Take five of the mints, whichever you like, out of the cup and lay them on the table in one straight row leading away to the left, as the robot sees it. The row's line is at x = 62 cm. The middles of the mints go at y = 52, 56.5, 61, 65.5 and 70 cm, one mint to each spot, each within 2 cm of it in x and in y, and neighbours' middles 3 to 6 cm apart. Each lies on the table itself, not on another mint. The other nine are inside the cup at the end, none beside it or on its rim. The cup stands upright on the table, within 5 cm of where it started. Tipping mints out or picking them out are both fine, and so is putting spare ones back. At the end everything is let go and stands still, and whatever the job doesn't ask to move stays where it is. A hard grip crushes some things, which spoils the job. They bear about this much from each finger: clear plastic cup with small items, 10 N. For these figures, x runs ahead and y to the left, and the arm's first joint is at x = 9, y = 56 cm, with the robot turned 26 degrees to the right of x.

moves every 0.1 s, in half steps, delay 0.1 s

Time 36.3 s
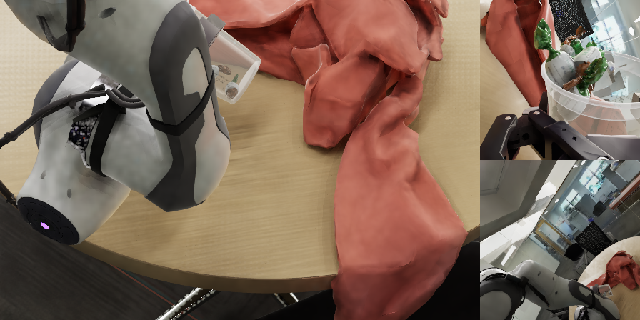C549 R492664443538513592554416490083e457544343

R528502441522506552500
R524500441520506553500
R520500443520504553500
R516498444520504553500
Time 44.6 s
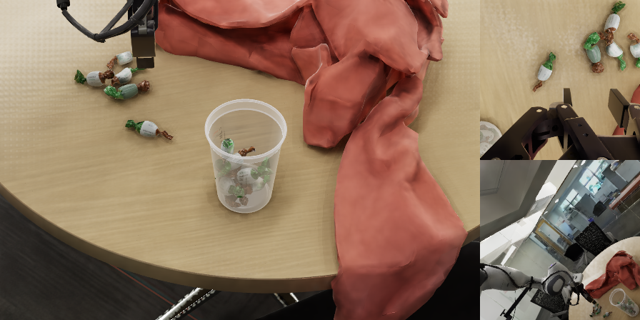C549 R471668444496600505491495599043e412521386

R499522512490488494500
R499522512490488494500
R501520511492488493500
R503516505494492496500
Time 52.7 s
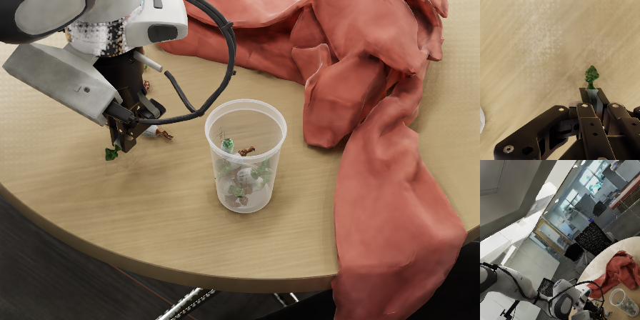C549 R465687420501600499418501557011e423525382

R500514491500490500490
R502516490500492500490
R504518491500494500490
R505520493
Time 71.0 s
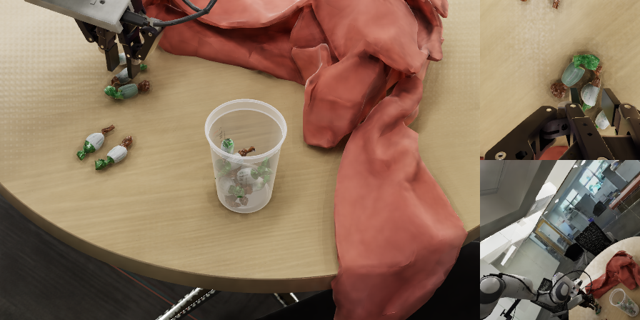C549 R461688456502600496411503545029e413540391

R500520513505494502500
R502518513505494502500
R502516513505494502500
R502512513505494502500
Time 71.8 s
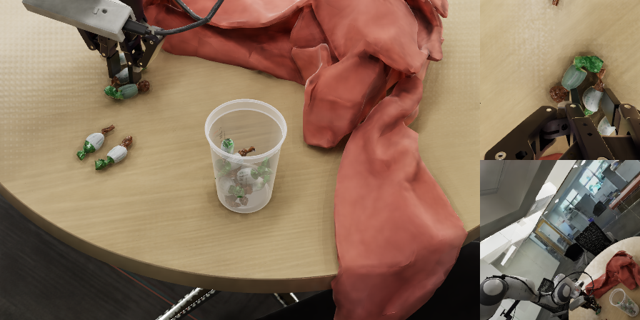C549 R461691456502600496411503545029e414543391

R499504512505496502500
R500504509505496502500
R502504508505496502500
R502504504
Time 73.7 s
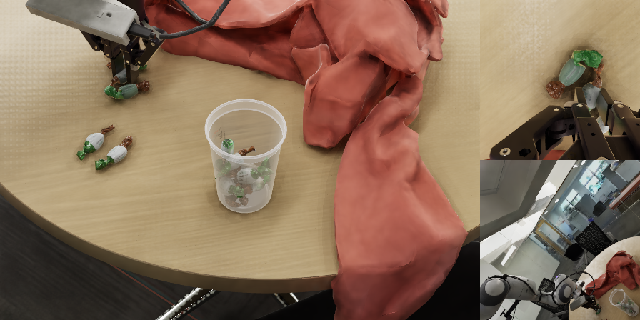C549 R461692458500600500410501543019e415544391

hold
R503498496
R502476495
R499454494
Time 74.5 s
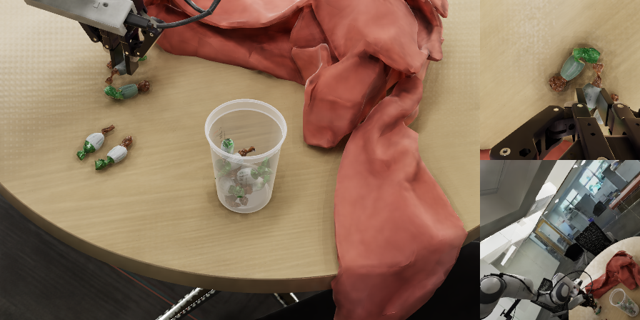C549 R460686454502600500410502544019e413536390

R432470398
R426476394
R438478419
R441488425
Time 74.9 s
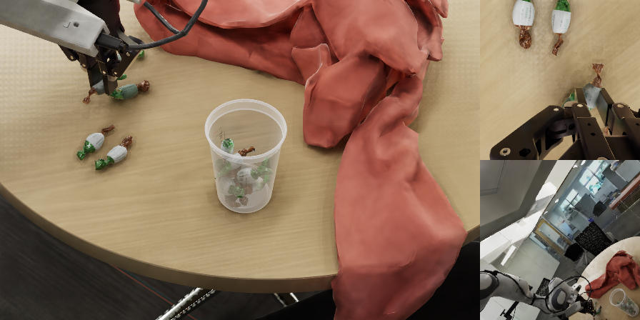C549 R454686443502600499411503545019e412530389

R442498426500500504490
R452512441
R462524457
R474524475
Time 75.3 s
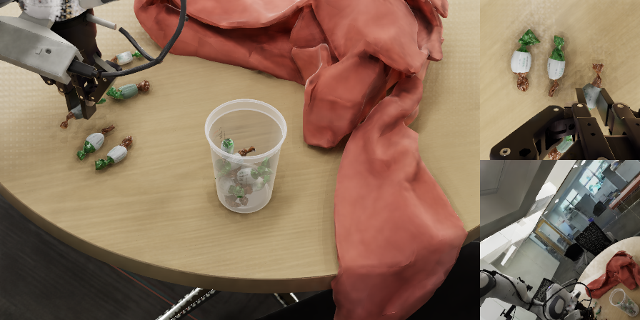C549 R448688434502600498411503545019e412527389

R483526489
R487520496
R488514499
R490508503
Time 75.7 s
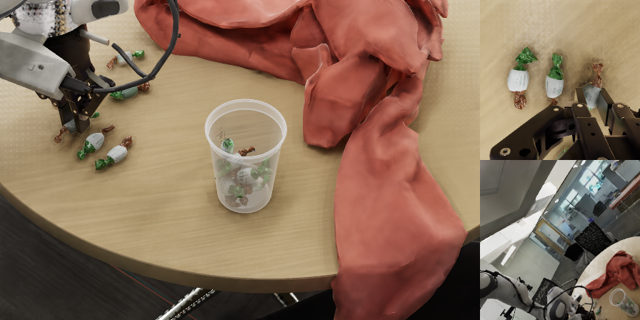C549 R447690432502600498411503545019e412528389

R492506506
R492506506
R494506505
R497504504501500502514
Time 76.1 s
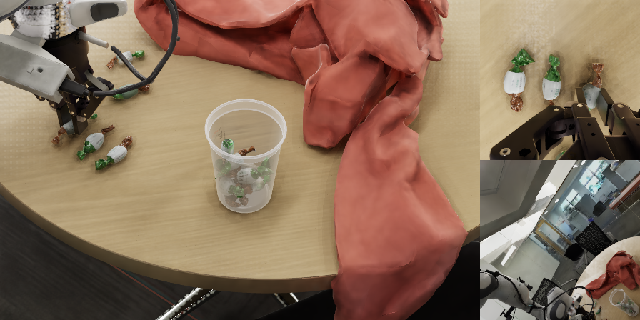C549 R446691433501600499411501545019e413529388

R499502503500500500511
R499500503500500500511
hold
R499476503
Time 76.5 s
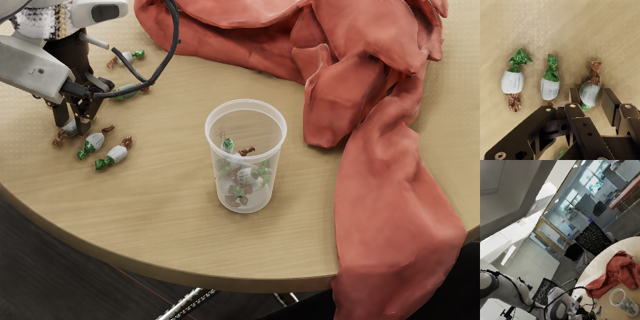C549 R446691433500600499411501545030e414529388

R502454504
R514442527500514500507
R524436546498528501507
R532448562496542502505
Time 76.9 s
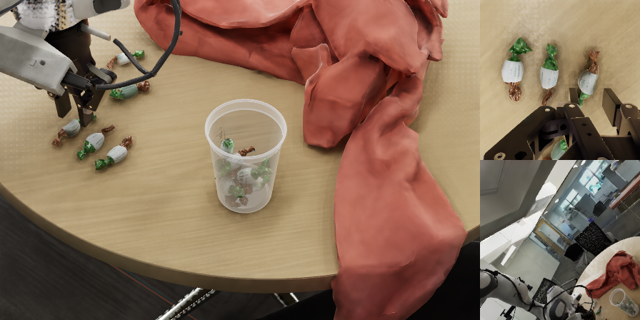C549 R448687437501600501413500549037e413528388

R537466573496548500500
R526482556495538498500
R526496559493540499500
R530508563493546499500
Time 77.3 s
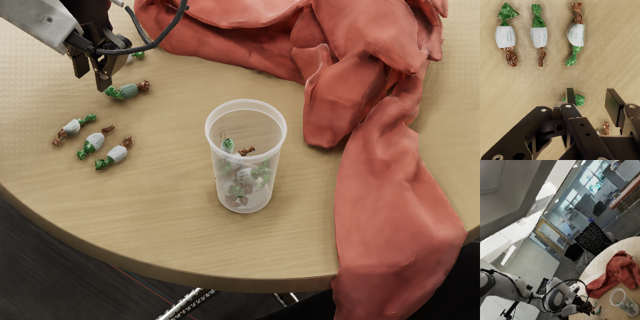C549 R453682447499600502424498565037e411528389

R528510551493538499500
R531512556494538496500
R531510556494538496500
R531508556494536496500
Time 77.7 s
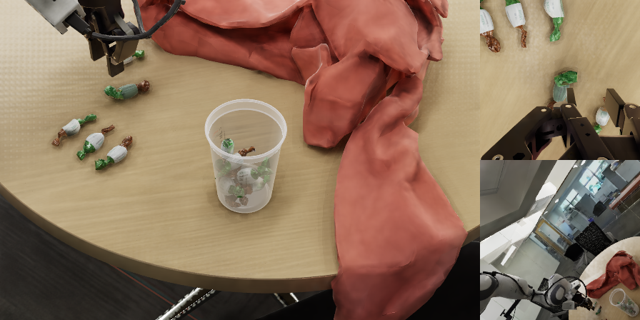C549 R458683455499600501437498578037e410533391

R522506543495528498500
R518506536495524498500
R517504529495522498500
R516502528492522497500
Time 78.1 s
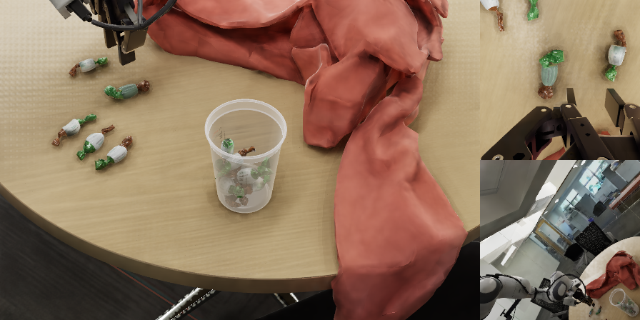C549 R461683462499600502446498584037e410539392

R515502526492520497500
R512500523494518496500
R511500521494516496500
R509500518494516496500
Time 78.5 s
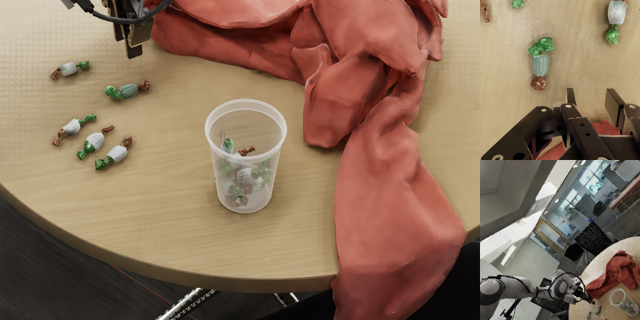C549 R463684465499600502452498588037e410542393

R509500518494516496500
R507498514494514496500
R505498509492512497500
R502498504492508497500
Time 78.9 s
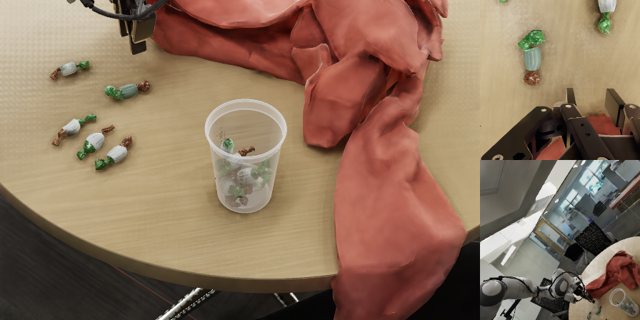C549 R464684468499600502456498590037e410545393

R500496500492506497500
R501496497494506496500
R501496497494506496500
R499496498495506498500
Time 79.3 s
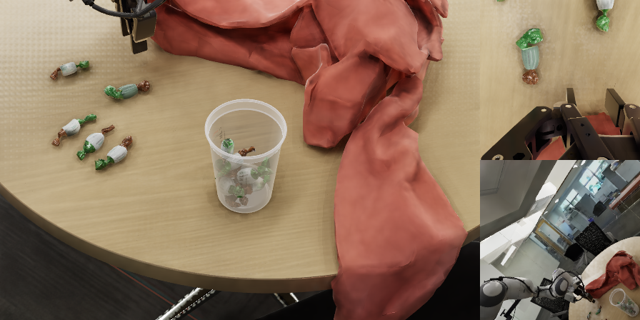C549 R464684468500600500457500590037e409546393

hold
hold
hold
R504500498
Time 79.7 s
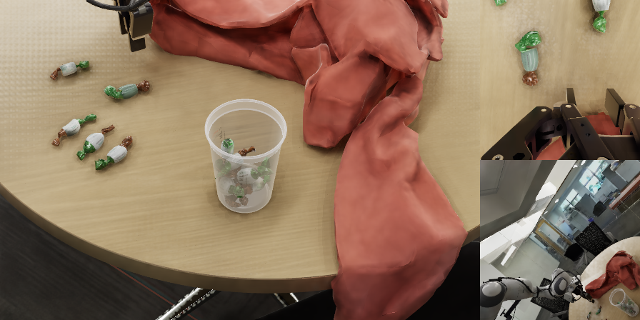C549 R464684468500600499459501591037e408546393

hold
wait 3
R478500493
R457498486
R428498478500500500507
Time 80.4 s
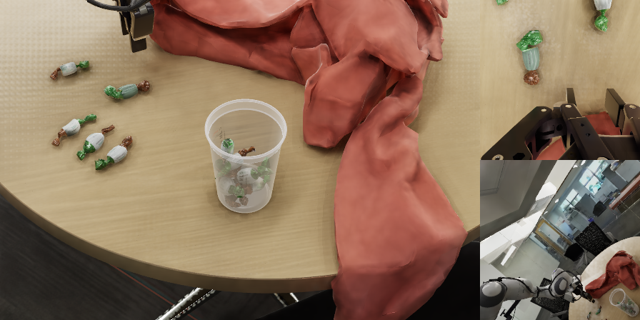C549 R462684467500600498459502591037e406545394

R406494470502500499507
R395486466502500499506
R400486463
R416488462
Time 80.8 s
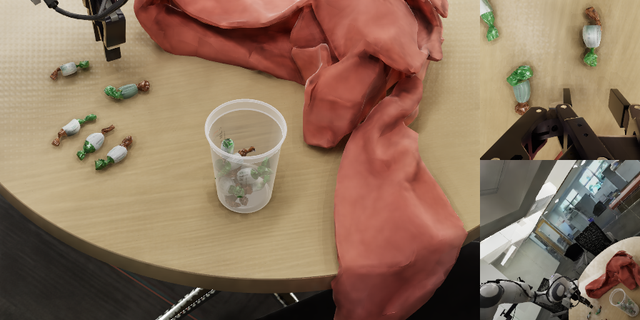C549 R451687466501600498458502591044e402543395

R432492463
R444494466
R463490472
R474494480
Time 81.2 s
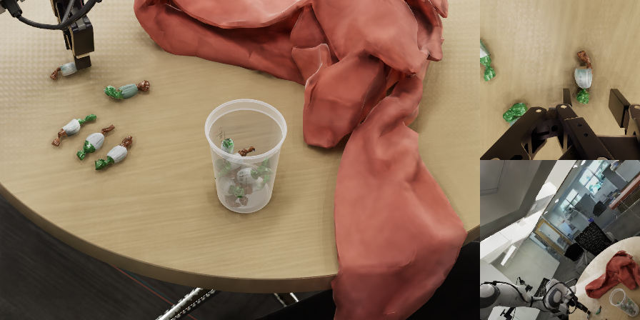C549 R443688463501600497458503591044e398541396

R481496485
R485500488
R486506489
R486510491
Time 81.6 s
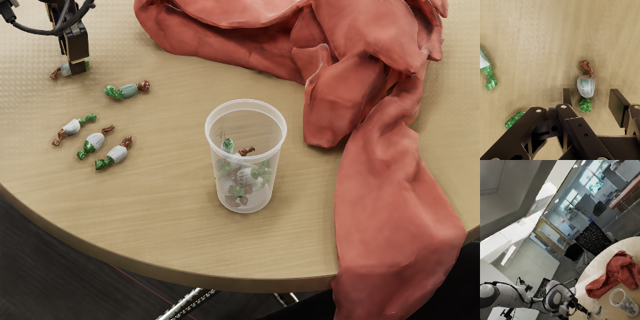C549 R443689462501600497458503591044e398541396

R486512491
R489512492
R491512496
R492508497
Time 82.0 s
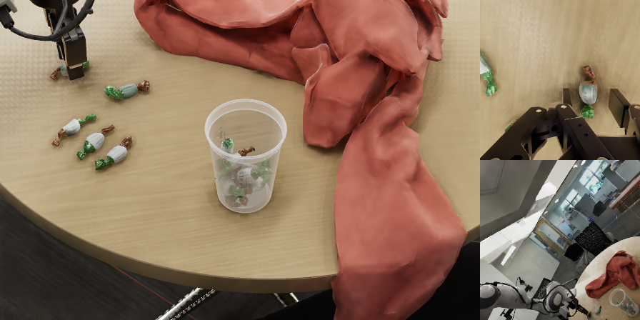C549 R442691461501600497458503591044e398541396

R493504499
R492502502
R492500502
R493500499
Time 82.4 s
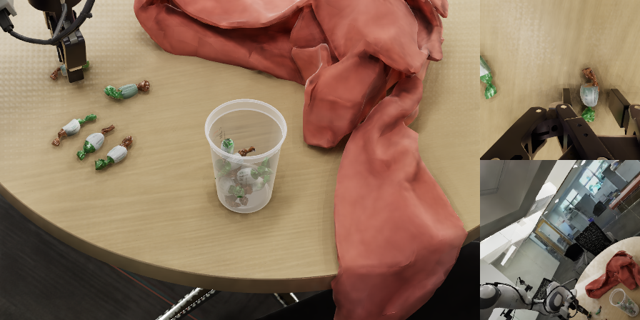C549 R442691461501600498459502591044e398542396

R495500496
R499498494
R499496494
R498494496
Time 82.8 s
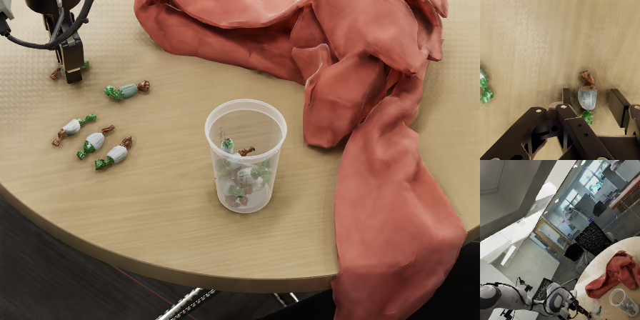C549 R441692461501600499459502591044e398542396

R497494499
R497492499
R497492499
R499494498
R499496498
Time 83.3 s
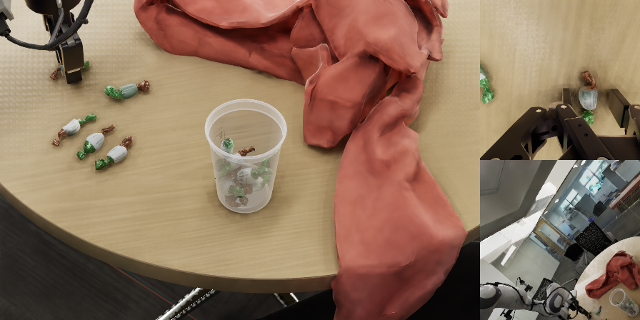C549 R441692461501600499459501591044e398541396

hold
hold
hold
hold
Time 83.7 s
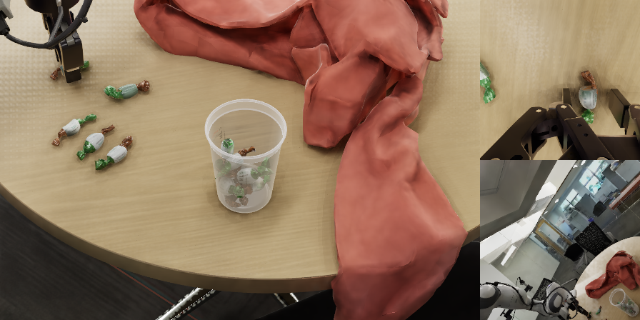C549 R441691461501600499459501591044e398541396

hold
hold
R500500500500500500460
R500500500500500500460
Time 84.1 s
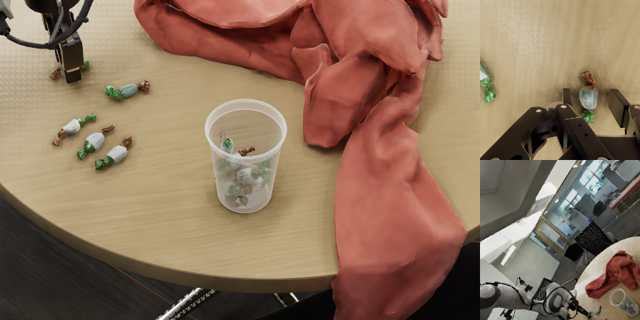C549 R441691461501600499459501591041e398541396

R500500500500500500460
R500500500500500500468
R500500500500500500477
R500500500500500500481
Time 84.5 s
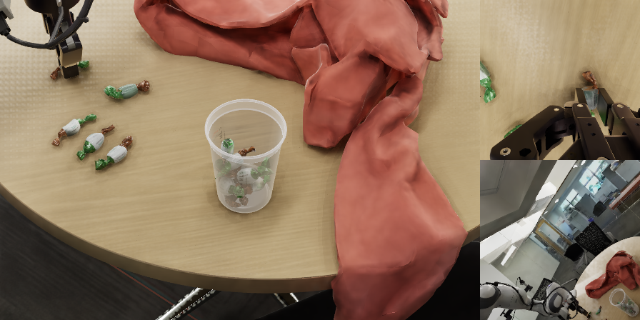C549 R441691461501600499459501591018e398541396

R500500500500500500481
R500500500500500500481
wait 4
R499478498500494500490
R498456496500488500490
R493444470500474500490
R489442443498462501490
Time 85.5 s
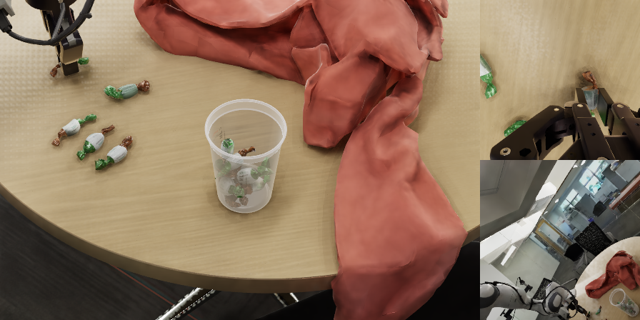C549 R441688461500600499454501589018e398537395

R484456416498454501490
R485472400500450500490
R488484421499462498490
R489498422499462498490
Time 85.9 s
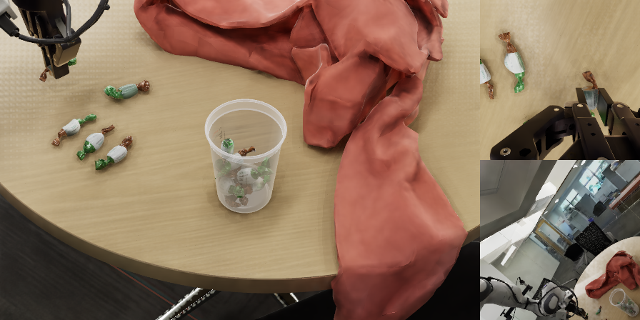C549 R439684449499600499435501576018e400529393

R489508427501458497490
R492524446501466497490
R496534462501478497490
R503534483501488497490
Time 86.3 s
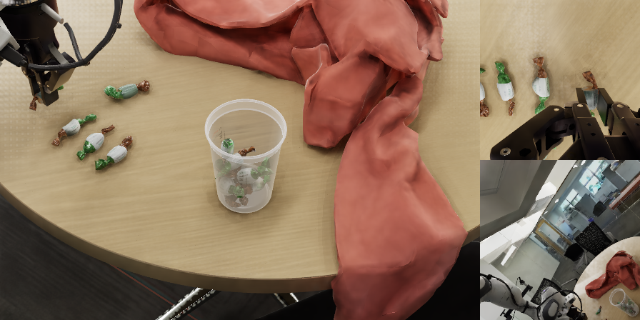C549 R436686439499600498424501565018e403526391

R506536499501494497490
R510530506
R512526510
R514522513
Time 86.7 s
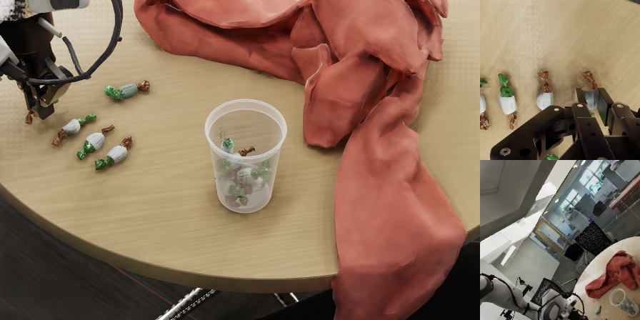C549 R435689437499600498423501563018e405527391

R514520515
R514520515
R516520514
R514518513503498496514
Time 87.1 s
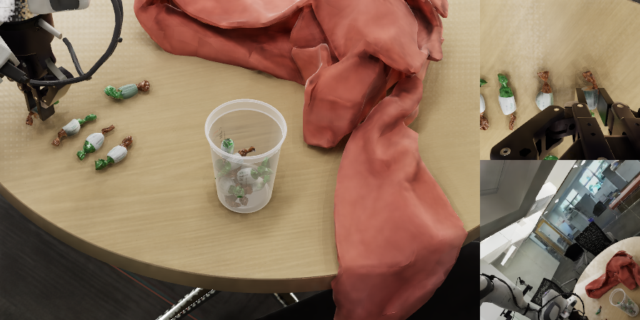C549 R436690438500600498422501562018e405528391

R510514511502500499511
R504506507502502499511
R502500504500502500505
R499476503
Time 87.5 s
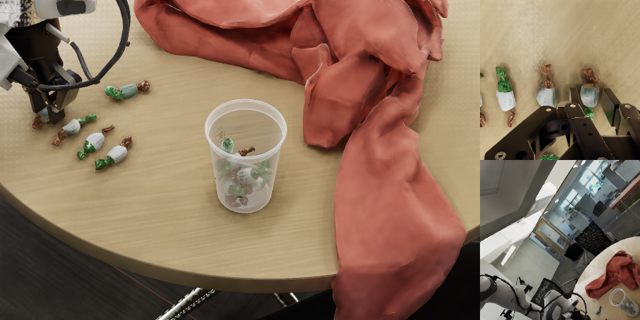C549 R438691439501600499421501562030e406530392

R498454501
R523444511500508500514
R547436517498514501514
R551442512496516502511
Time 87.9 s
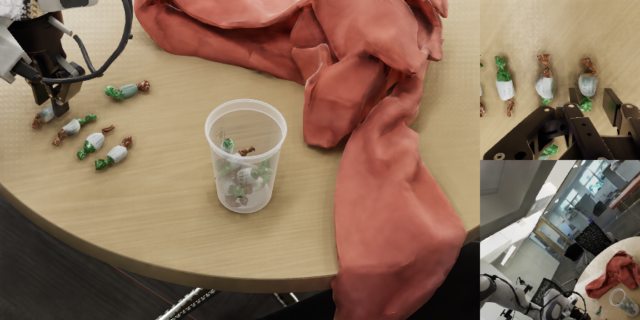C549 R440688442502600501422501563041e406529391

R564458515496520502500
R566472520496520502500
R565484521495520503500
R547492517495516503500
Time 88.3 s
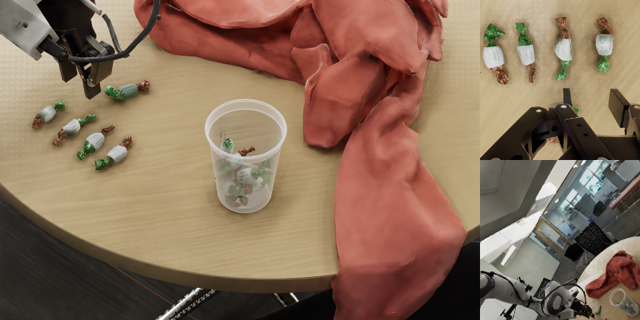C549 R452683446501600501428500570044e409528390

R540500517495514503500
R534504514496514502500
R532504515496512502500
R529502512496512502500
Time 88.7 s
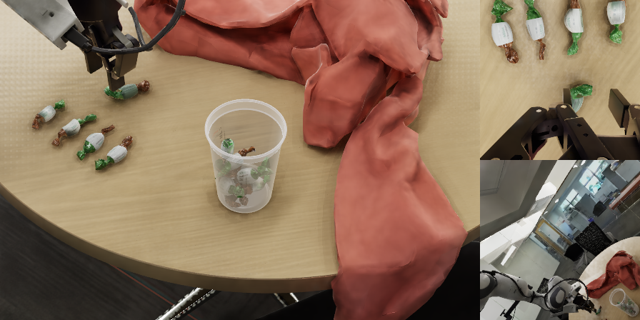C549 R458684448501600501431500573044e411530390

R525500510496510502500
R520498508496510502500
R515496508496508502500
R514496506495508503500
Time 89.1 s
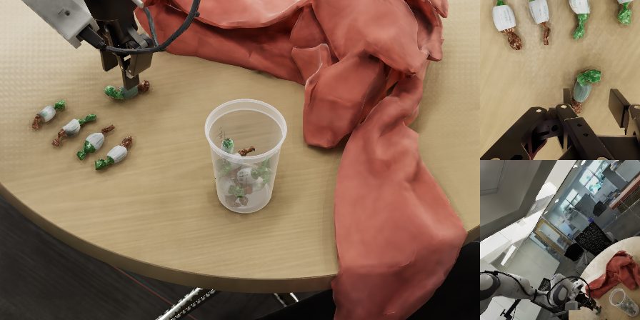C549 R462684450501600501434500575044e413533390

R514496506495508503500
R512496505496508500500
R506494504496506500500
R500494500496506502500
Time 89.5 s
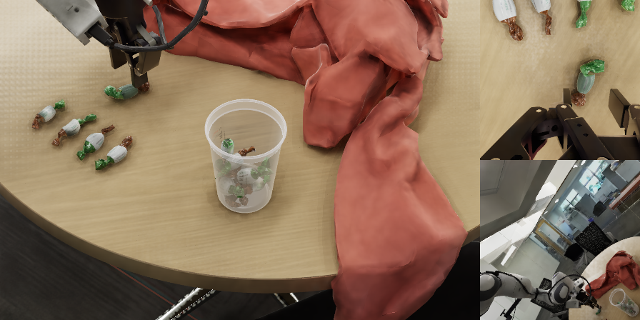C549 R464684451501600501435500576044e413535390

R497494499495504503500
R496494497495504503500
R496492497496504502500
R498492496
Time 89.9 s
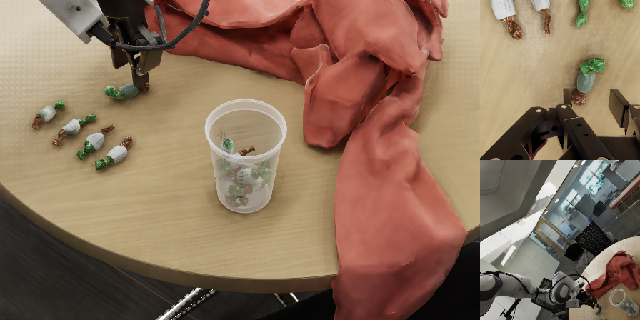C549 R464684451500600500436500577044e413535390

R496494497
R495494498
R496494500
R496496500
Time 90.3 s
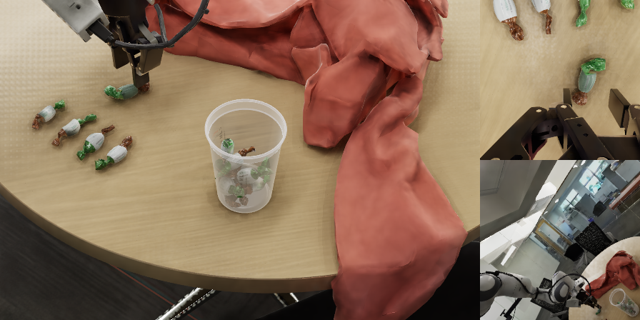C549 R464684451500600499436501577044e413535390

R497496499
R499496498
R499496498
R499496498
R497496499
R497498499
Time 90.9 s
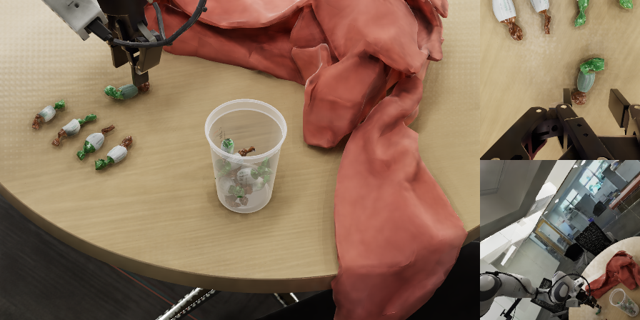C549 R464684451501600499437501577044e412535390

R496498497
R498498496
R498498496
R497512495498508501500
R496522493498516501500
R499526494500518500500
R501532497499512498500
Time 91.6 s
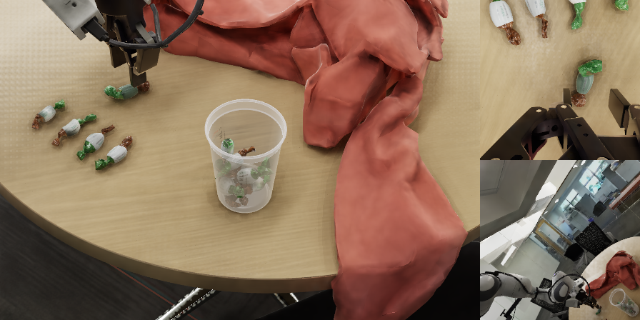C549 R464684451499600499441500581044e412535390

R504534498498508496500
R505536502
R507536505
R509534509
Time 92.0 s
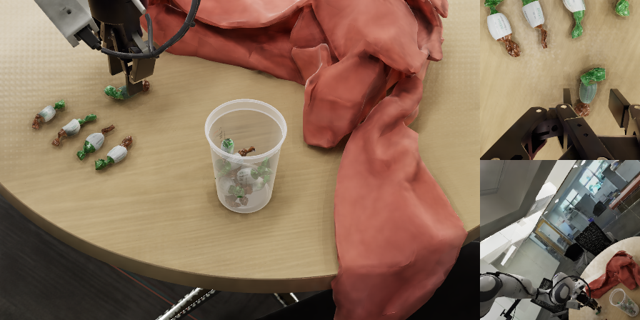C549 R462687449498600498443501582044e412536391

R511532512
R514532513
R513528516
R514524515504502495500
